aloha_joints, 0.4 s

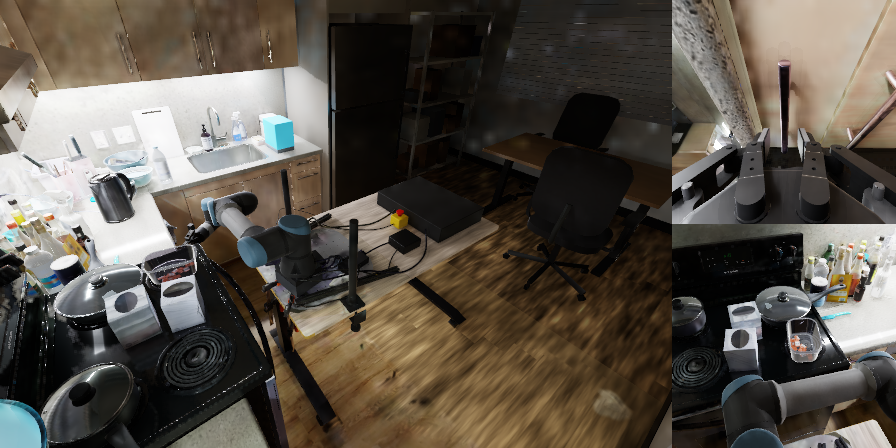R joints -279 7 19 -26 -38 -90, 229 -667 -136, 87 48 0, 0 0 -100, 32. Camera 568 789 885, -58 -58 -56, -71 71 0
[-4.868, 0.117, 0.333, -0.448, -0.661, -1.576, 0.37]

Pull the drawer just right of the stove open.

[-4.824, 0.033, 0.525, -0.555, -0.617, -1.576, 0.38]
